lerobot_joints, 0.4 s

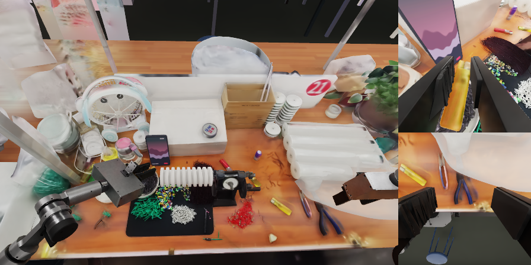R joints 124 -77 -54 -107 11 147 -7, 338 -441 149, 0 1 -100, 0 -100 -1, 72. L joints 73 86 -71 -102 -25 51 -2, 471 195 95, 54 -60 -60, -71 -70 6, 21. Camera 186 50 749, 56 -5 -83, -3 -100 3
{"right_j1.pos": 124.3, "right_j2.pos": -77.0, "right_j3.pos": -54.3, "right_j4.pos": -107.1, "right_j5.pos": 11.2, "right_j6.pos": 146.7, "right_j7.pos": -7.4, "right_grip.pos": 100, "left_j1.pos": 73.2, "left_j2.pos": 85.9, "left_j3.pos": -71.3, "left_j4.pos": -101.6, "left_j5.pos": -25.3, "left_j6.pos": 51.2, "left_j7.pos": -2.0, "left_grip.pos": 29}

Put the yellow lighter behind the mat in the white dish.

{"right_j1.pos": 124.3, "right_j2.pos": -77.0, "right_j3.pos": -54.3, "right_j4.pos": -107.1, "right_j5.pos": 11.2, "right_j6.pos": 146.7, "right_j7.pos": -7.4, "right_grip.pos": 100, "left_j1.pos": 77.4, "left_j2.pos": 91.0, "left_j3.pos": -77.1, "left_j4.pos": -106.0, "left_j5.pos": -15.8, "left_j6.pos": 60.0, "left_j7.pos": -2.6, "left_grip.pos": 11}
